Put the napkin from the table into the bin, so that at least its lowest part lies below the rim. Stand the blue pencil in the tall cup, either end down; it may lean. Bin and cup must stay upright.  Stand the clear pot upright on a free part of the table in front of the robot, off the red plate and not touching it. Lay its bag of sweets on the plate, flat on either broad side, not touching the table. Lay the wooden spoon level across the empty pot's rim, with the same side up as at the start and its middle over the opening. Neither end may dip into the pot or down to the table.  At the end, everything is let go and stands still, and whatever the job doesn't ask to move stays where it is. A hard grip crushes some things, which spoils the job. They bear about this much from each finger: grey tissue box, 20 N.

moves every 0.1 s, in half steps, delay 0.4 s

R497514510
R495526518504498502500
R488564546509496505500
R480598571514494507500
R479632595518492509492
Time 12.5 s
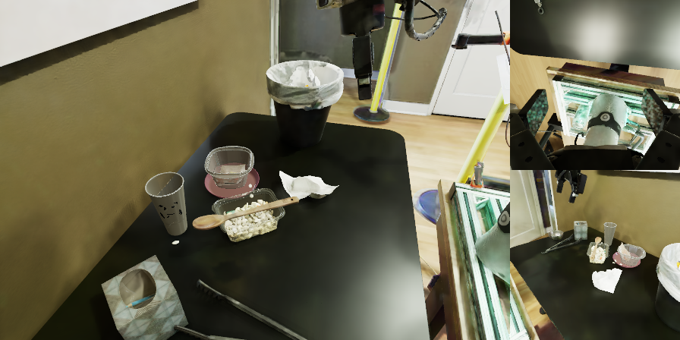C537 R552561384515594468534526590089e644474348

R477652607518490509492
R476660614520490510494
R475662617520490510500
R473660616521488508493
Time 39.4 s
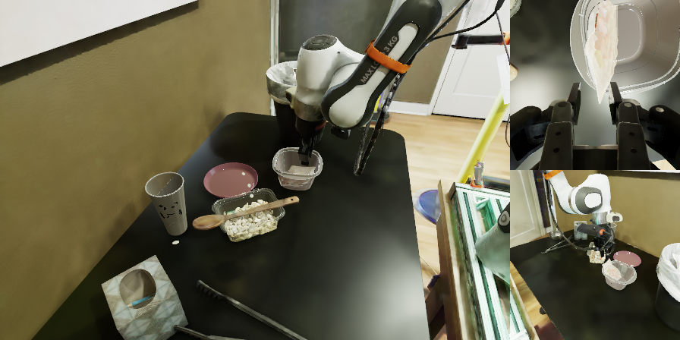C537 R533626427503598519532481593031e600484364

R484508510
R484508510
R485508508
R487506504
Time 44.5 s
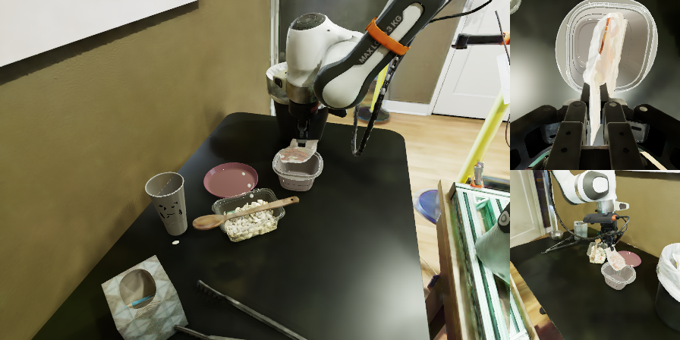C537 R529613433505597525516474595011e603482363

R318590527550474503490
R317588531549472505490
R330590531546474506490
R342594528544476506490
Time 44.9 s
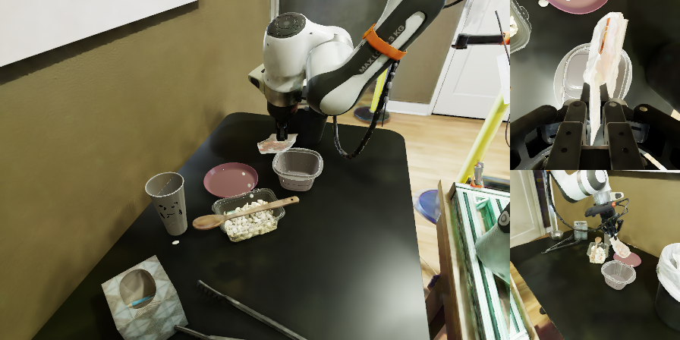C537 R512610431502590543503457590011e597485360

R381604523532482507490
R412612518523486507490
R444602514514490507490
R461584514510492507490
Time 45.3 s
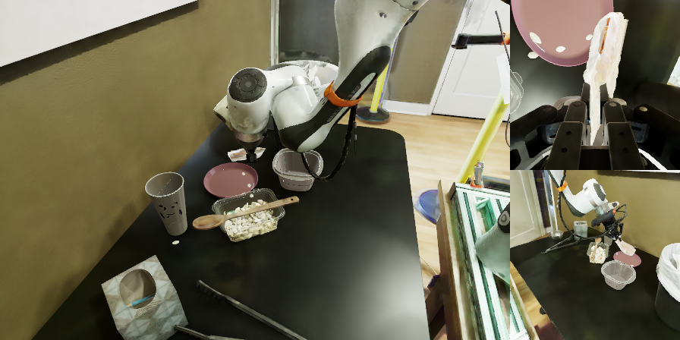C537 R490622433497580560492440579011e577499356

R470556510507492508490
R474536507504494509490
R477516502504494509490
R479506501503494508490
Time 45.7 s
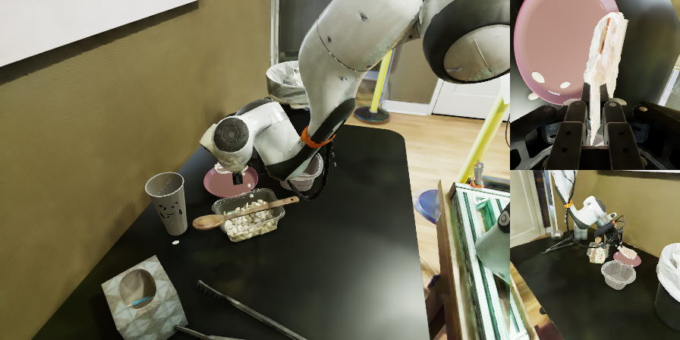C537 R480638435494574567488432573011e564515353

R482502500503494508490
R485502499503494508490
R487502498503494508490
R487504498503494508490
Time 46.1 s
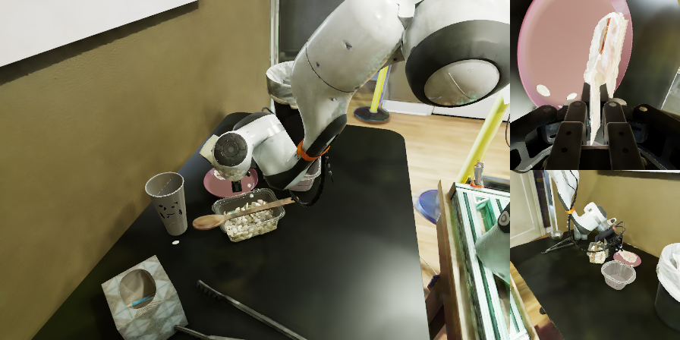C537 R479644436494573569488431572011e561521353

R490504497502496505490
R496504496
R497500496
hold
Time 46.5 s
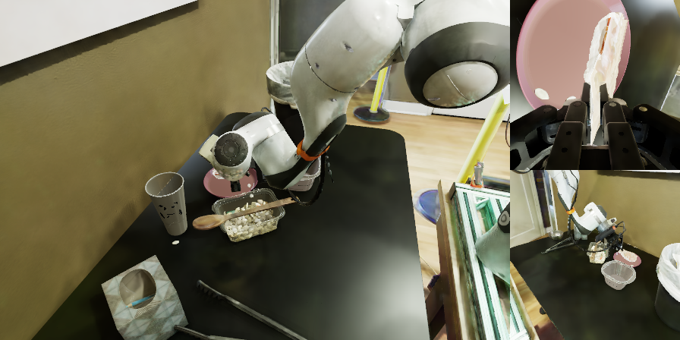C537 R478644436492572569488431571011e561522352

hold
hold
hold
hold
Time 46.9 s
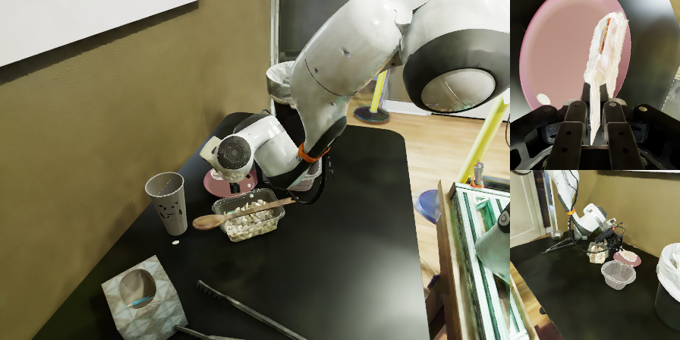C537 R477645436489571569488430571011e561522352

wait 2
R503500499500500500519
R501500498500500500519
R503500499500500500519
R503500499500500500510
hold
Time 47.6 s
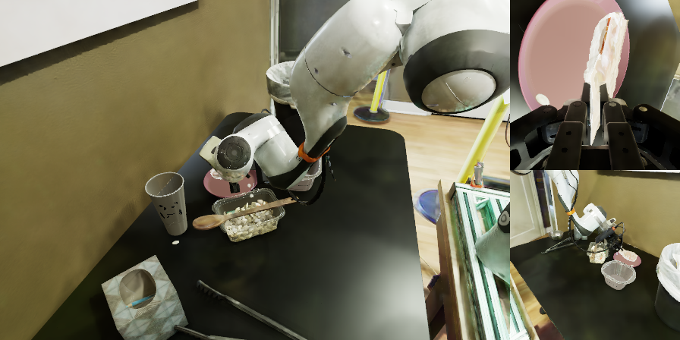C537 R477644436489571569488430570011e561522352

hold
hold
hold
hold
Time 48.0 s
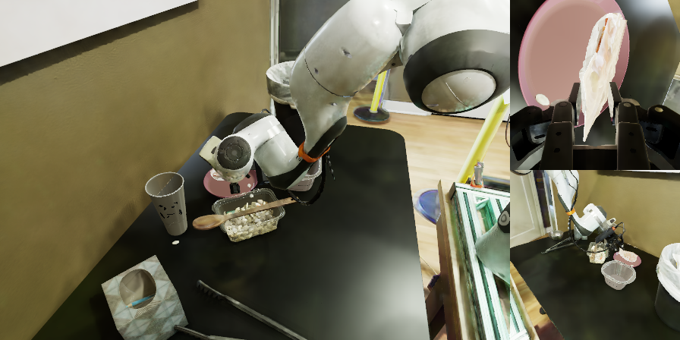C537 R477644436489571569488430570030e561522351

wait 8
R502494483
R504490466
R512476437492500498500
R520460412484498496500
R535436395458494490500
R549414381433490482500
R564408373414484475510
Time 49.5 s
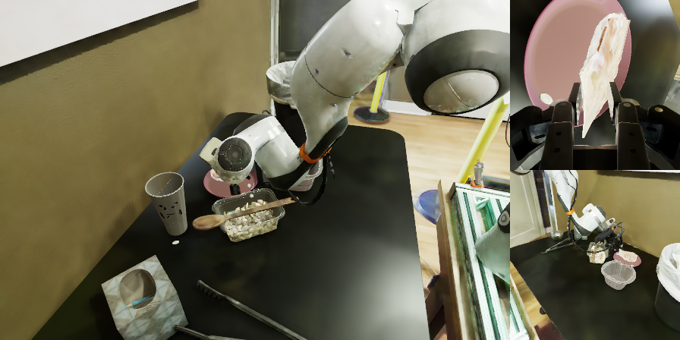C537 R477645433489571569488430570030e561521351

R573402373403480474510
R579436370409478476507
R581476366415478477500
R562522395441482484500
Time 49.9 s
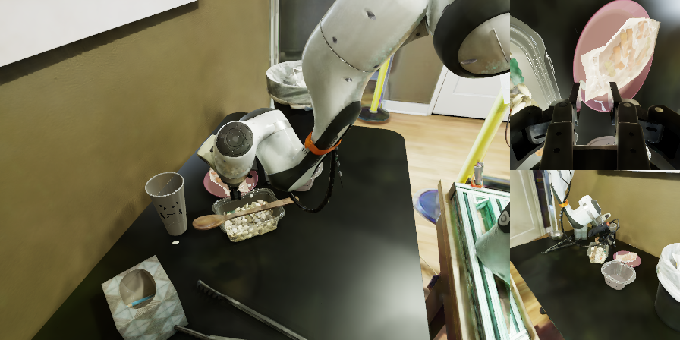C537 R479640418490584554484445582031e568511353

R541550427462486487500
R522544457479490494500
R508530475487494495500
R496514485489496499500
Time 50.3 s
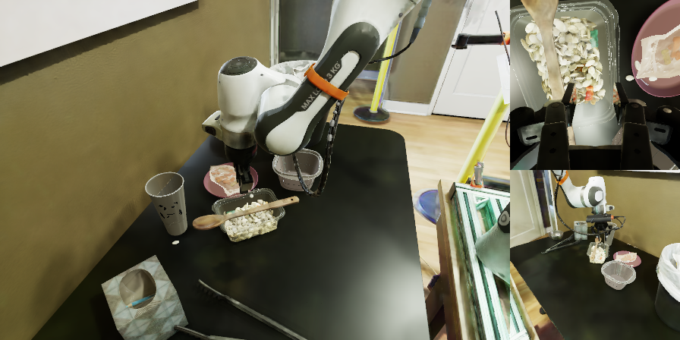C537 R488630401496599513474487596039e582497367

R493504492491496500500
R492500494491496500500
R491500495491496500500
R493500496493498501500
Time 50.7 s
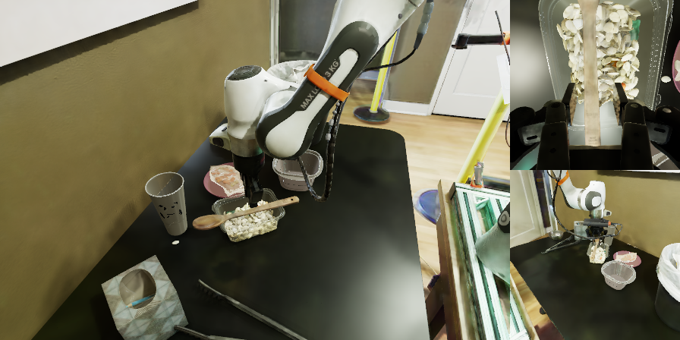C537 R493636395500600504471497596039e582497370

R494502499
R494502499
R494502499
R496502500
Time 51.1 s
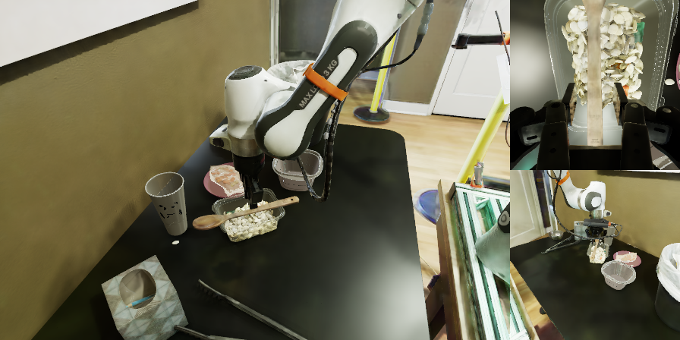C537 R493636394500600501470499595039e582497370

hold
hold
hold
hold
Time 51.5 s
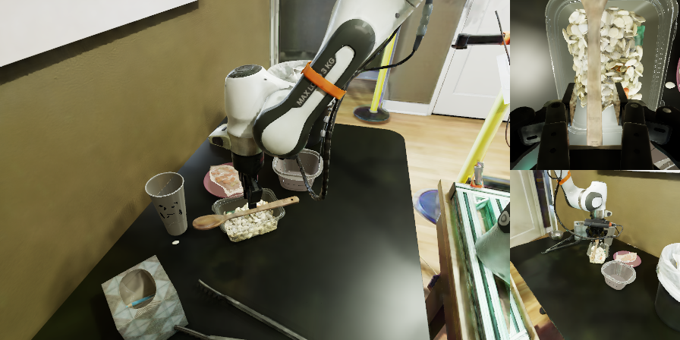C537 R492636394499600500469500595039e582498371

hold
hold
R497512501
R492526503
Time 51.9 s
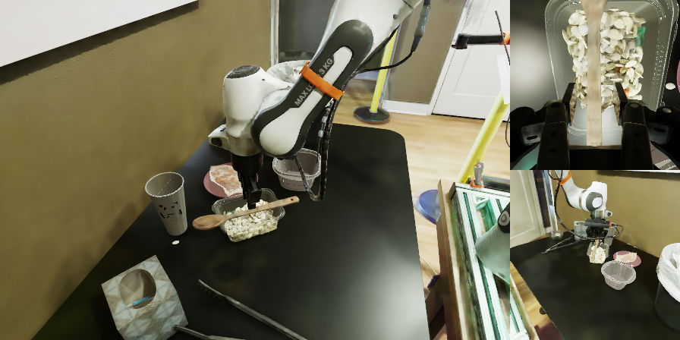C537 R491636394500600499469500595039e582498371

R490548502
R489568504
R491560504
R488544505
R489524508504498504500
R490508506506498505500
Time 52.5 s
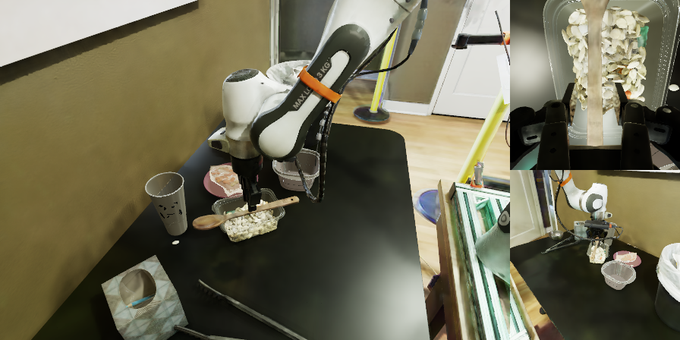C537 R492639394501600499469502595039e581500372

R492500507506498505500
R495498506506498505500
R495498506506498505500
R497498505506498505500
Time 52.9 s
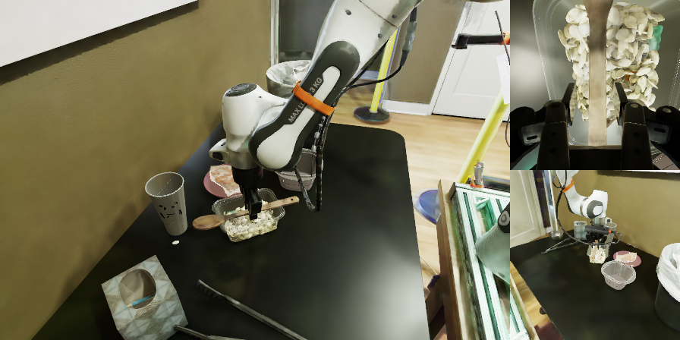C537 R492646393503600497470503595039e578504373

R497498505506498505460
R497498505506498505460
R497498505506498505463
R497498505506498505474
R500498504505498503483
R504500502504500502483
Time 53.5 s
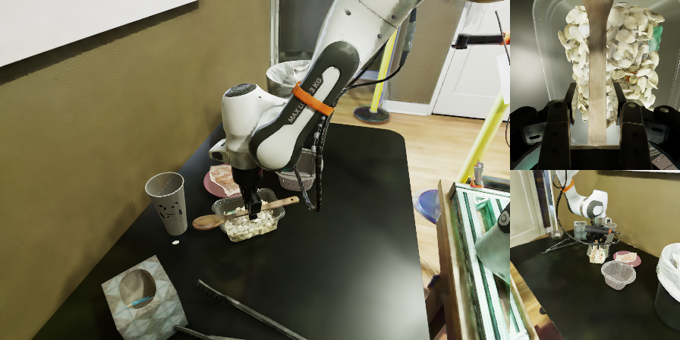C537 R492646393502600497470503595031e577504373

R506500501504500502483
R506498501
R506498501
R506498501
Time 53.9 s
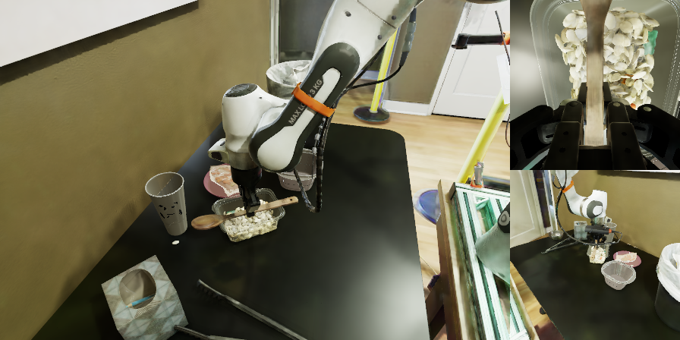C537 R491646394501600499469501595016e577504373

R504500500
hold
hold
hold
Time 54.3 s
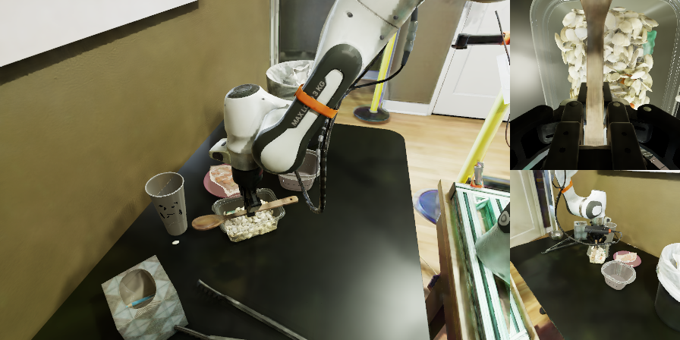C537 R491646394500600500468500595016e577503372

hold
hold
R500484500
R500468500
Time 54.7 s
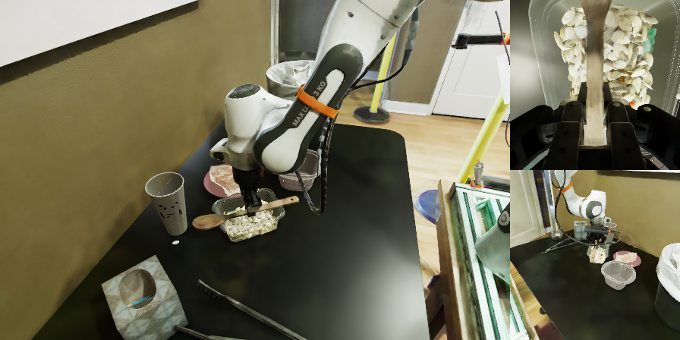C537 R492646394500600500469500595016e578503372

R515434519498490499490
R530404538499478497490
R563414574497456496490
R588434605497436496490
R609464627496424498490
R617486633495418497490
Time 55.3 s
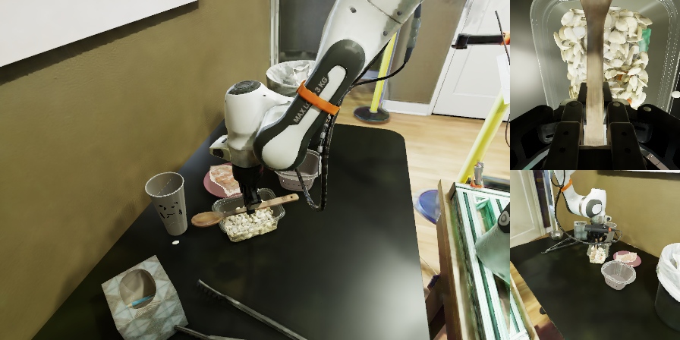C537 R491642395499600501468499595016e580501372

R613494631496414498490
R601494627496412500490
R594492624497412501490
R590490624496412503490
